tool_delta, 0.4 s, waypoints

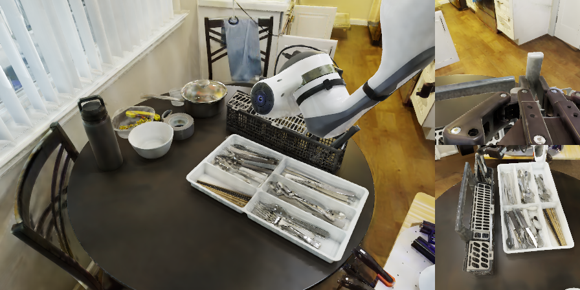R 319 461 759, 67 38 63, 66 7 -75, 14. Camera 742, -1 64 76, 100 1 0

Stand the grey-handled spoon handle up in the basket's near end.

R508517517507503496486
